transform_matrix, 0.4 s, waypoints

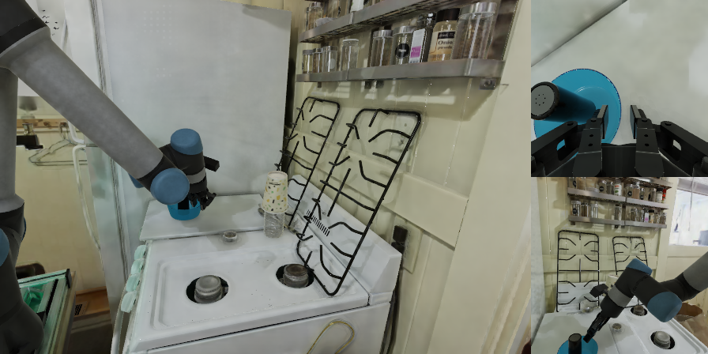R 463 293 96, 22 49 -84, 69 -69 -21, 26. Camera 234 -558 478, 47 83 -31, 88 -48 5
matrix: 0.686 0.692 0.225 0.463 0.537 -0.689 0.487 0.293 0.492 -0.213 -0.844 0.096; gripper: 0.026

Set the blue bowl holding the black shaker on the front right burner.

matrix: 0.684 0.693 0.229 0.467 0.538 -0.691 0.483 0.298 0.493 -0.207 -0.845 0.085; gripper: 0.000
